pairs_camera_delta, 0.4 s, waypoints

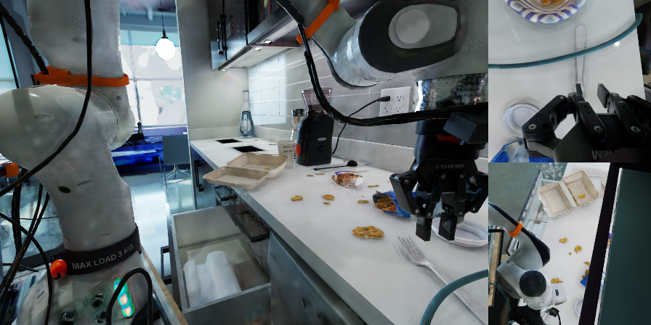R 286 103 359, 4 98 19, -100 4 1, 28. Camera 269, -4 -97 -22

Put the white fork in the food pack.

position x=+11 y=+59 z=+8 rotation rx=+1.8 ry=-0.7 rz=-0.1 grip=+1
